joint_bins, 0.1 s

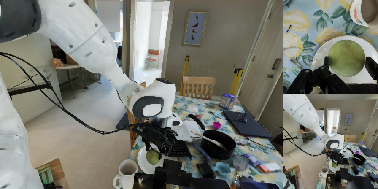R joints -3 0 -11 -141 -1 140 -24, 454 -114 158, -3 -1 -100, -19 98 0, 62. Camera 91 -407 655, 61 67 -41, 76 -65 6

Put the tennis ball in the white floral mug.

128 121 129 121 128 129 129 68
